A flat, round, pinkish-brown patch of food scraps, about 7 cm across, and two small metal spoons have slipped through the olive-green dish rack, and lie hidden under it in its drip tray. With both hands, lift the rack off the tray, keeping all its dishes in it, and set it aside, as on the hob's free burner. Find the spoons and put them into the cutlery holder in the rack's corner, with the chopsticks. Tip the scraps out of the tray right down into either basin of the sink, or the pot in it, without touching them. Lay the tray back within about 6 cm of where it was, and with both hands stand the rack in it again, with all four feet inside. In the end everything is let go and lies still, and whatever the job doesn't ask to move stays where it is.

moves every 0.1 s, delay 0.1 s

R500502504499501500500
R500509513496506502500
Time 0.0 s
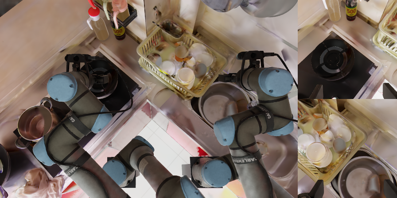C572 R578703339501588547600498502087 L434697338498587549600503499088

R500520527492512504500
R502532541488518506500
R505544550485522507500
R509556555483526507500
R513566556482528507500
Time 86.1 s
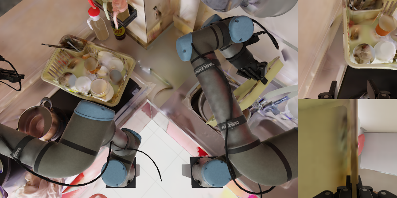C572 R605693327575543450538410479008 L343714350516591539592500462049

R492495509492498491493
R490496511492498491493
R491498509494499494493
R491500509495499495493
R490500510496499495493
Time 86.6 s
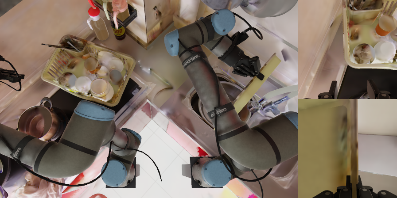C572 R601692331580528447527404491008 L343714350516591539592500462049

R487501512495499494493
R491500509497499496493
R491501508496499496493
R490501509496499496493
R487502512495499495493
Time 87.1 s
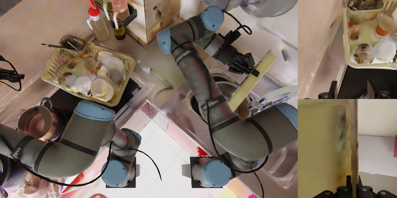C572 R597692335583519447521402497008 L343714350516591539592500462049

R489502510496499496493
R490502509496499496493
R491502508497499496493
R491503508497500497493
R491503507498500497493
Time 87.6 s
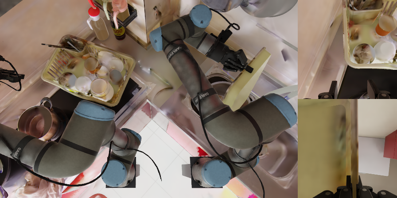C572 R593693339584512447515401503008 L343714350516591539592500462049

R492502507497500497493
R493502506498499497493
R495501505
R495502504499499499493
R495501505498500498493
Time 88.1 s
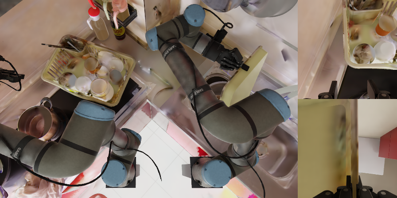C572 R590693341585508447512401505008 L343714350516591539592500462049

R495502504
R495501504498500498493
R496501503
R495501504
R496501503499499499493
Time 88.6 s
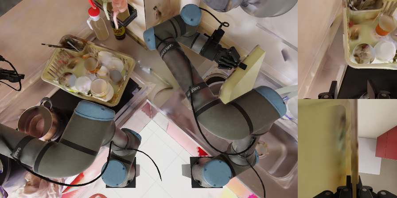C572 R588694343585505447510401508008 L343714350516591539592500462049

R496501503
R497501502499499498493
R497502503
R497501503
R497501503499500499493
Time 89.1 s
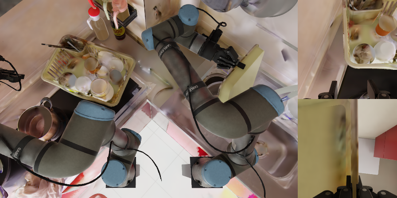C572 R587694344585503448509401509008 L343714350516591539592500462049

R497500502
R497501502
R497501502499500499493
R497501503
R497501502
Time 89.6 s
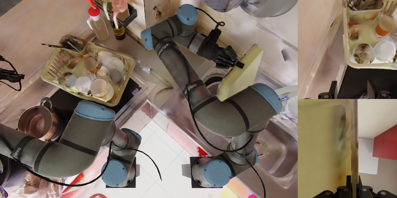C572 R586695344585501447507401510008 L343714350516591539592500462049

R497501502499499499493
R498501501
R498500501
R499500501
hold
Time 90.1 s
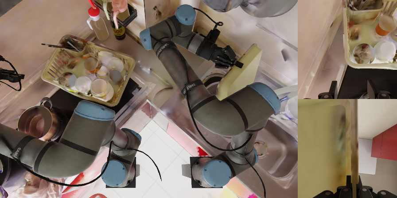C572 R586695345585500448506401511008 L343714350516591539592500462049

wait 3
R498501502505501504493
R495501504510502509493
R493501505514502513493
R494500504514502513493
R494501504514502512493
R494501504515502512493
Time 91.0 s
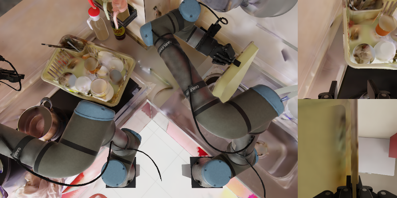C572 R582696347582525449524403491008 L343714350516591539592500462049

R493503504515502513493
R492504504515502513493
R490508504514502513493
R490510504514501512493
R490513503512501511493
